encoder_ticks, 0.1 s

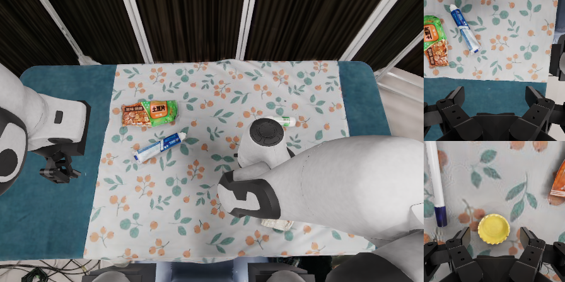R joints 5 6 10 -160 -5 166 64, 362 -149 35, 0 0 -100, -100 0 0, 70. L joints 0 -41 1 -153 1 113 44, 334 253 308, 2 0 -100, -100 -2 -2, 85. Camera 157 -37 853, 35 0 -94, 0 -100 0
2102,2118,2159,228,1996,3936,2773,70,2045,1580,2054,306,2055,3335,2547,85

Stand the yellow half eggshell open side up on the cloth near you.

2102,2147,2149,236,1979,3954,2784,70,2045,1580,2054,306,2055,3335,2547,85
